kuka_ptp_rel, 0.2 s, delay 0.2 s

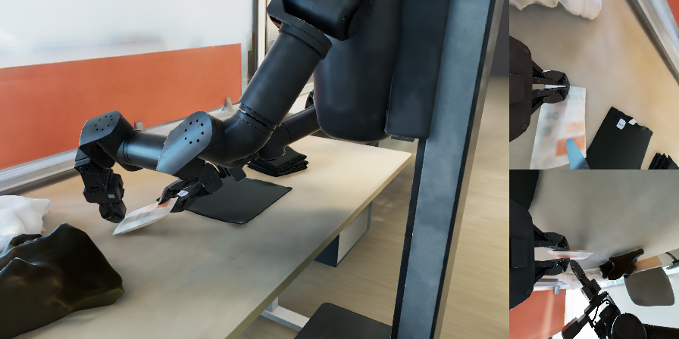R joints -34 -12 74 -75 46 3 12, 441 210 54, 45 77 -45, 39 29 87, 17. L joints -27 27 -13 -70 -23 32 -67, 539 289 20, 28 -41 -87, -82 -57 0, 0. Camera -327 952 544, 51 -79 -35, -84 -55 0

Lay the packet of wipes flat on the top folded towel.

R: PTP_REL {A1 0.14, A2 -1.47, A3 -0.35, A4 -3.66, A5 -0.04, A6 1.31, A7 1.93}
R: GRIP(0.5)
L: PTP_REL {A1 1.55, A2 1.86, A3 1.14, A4 -5.19, A5 -0.06, A6 2.82, A7 -2.63}
